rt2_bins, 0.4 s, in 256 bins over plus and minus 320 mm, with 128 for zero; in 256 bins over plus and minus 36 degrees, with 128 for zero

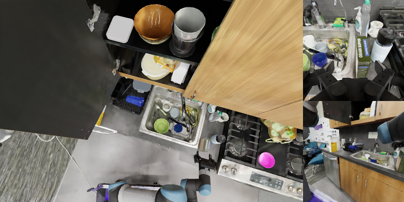R 484 -510 330, 80 -5 -59, -7 -100 0, 85. Camera 444 -122 1686, 26 6 -96, 20 -98 -1

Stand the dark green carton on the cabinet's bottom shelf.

0 126 125 126 127 127 127 0
